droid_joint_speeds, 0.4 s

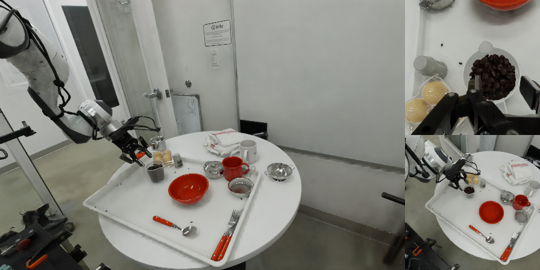R joints 25 43 1 -104 -54 129 -20, 594 168 122, 23 -56 -80, -97 -5 -24, 47. Camera 136 -516 578, 72 54 -43, 54 -83 -14

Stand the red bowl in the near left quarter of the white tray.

[-0.30, -0.32, -0.37, -0.67, -0.22, 1.01, 0.89, 0.47]
